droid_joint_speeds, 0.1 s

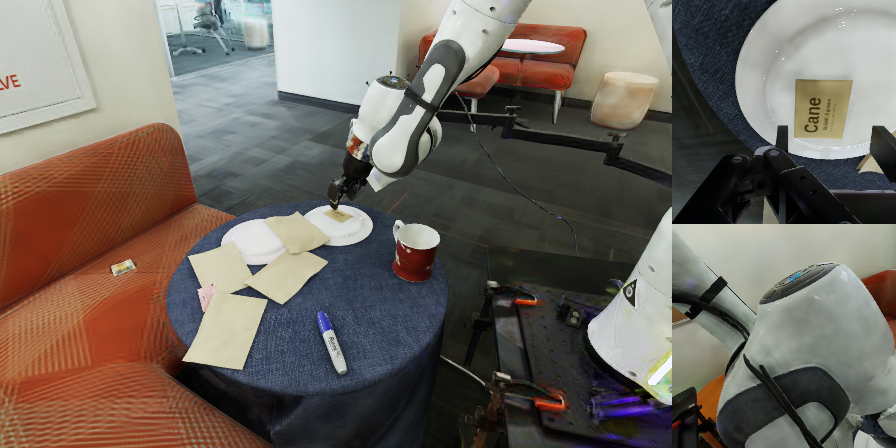R joints -45 40 8 -118 -19 179 7, 546 -367 62, 31 -17 -94, 48 88 0, 63. Camera 374 494 579, 18 -81 -56, -97 -22 2

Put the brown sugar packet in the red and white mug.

[0.02, 0.07, -0.03, 0.04, -0.01, 0.04, 0.00, 0.30]
